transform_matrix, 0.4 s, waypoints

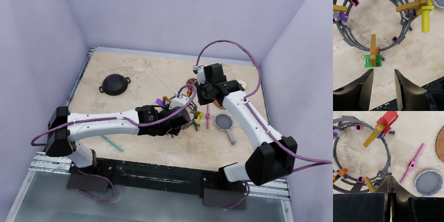R 324 -162 180, 50 24 -83, 44 -90 1, 0. L 193 -55 173, 61 -31 -73, -41 -91 5, 35. Camera -118 -37 864, 47 3 -88, 10 -99 2
right matrix: 0.744 0.439 0.504 0.324 0.369 -0.899 0.238 -0.162 0.557 0.009 -0.831 0.180; gripper: 0.000
left matrix: 0.679 -0.414 0.606 0.193 -0.274 -0.909 -0.314 -0.055 0.681 0.047 -0.731 0.173; gripper: 0.035

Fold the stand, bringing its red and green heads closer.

right matrix: 0.804 0.372 0.464 0.328 0.324 -0.928 0.182 -0.161 0.499 0.004 -0.867 0.147
left matrix: 0.658 -0.390 0.644 0.200 -0.274 -0.921 -0.278 -0.040 0.702 0.007 -0.712 0.175
